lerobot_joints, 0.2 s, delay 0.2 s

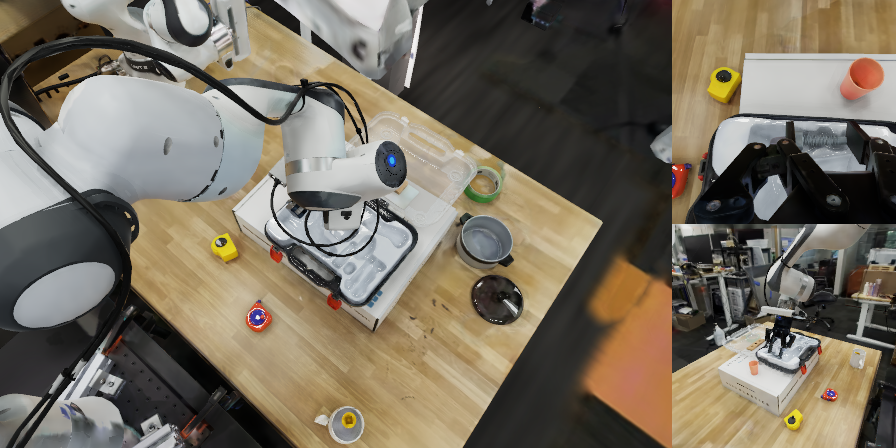R joints -10 34 -1 -107 43 123 47, 601 8 192, -3 57 -82, 100 4 -1, 52. Camera 269 -351 1001, 36 28 -89, 62 -78 1
{"j1.pos": -9.7, "j2.pos": 33.9, "j3.pos": -0.9, "j4.pos": -107.0, "j5.pos": 43.2, "j6.pos": 123.3, "j7.pos": 46.8, "grip.pos": 58}

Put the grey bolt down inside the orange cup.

{"j1.pos": -8.3, "j2.pos": 31.1, "j3.pos": -1.3, "j4.pos": -109.2, "j5.pos": 43.0, "j6.pos": 124.8, "j7.pos": 50.1, "grip.pos": 47}
